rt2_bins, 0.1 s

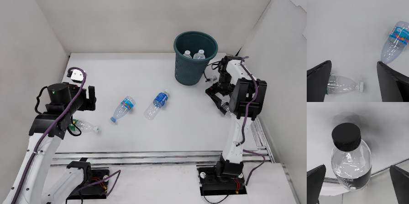R 367 -399 53, -19 -11 -98, 51 -86 0, 93. L 288 283 245, 86 -9 -51, -14 -99 -6, 67. Camera -108 11 854, 52 -2 -86, -2 -100 1

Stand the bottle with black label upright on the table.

0 129 128 124 128 127 128 1 128 128 128 128 128 128 76
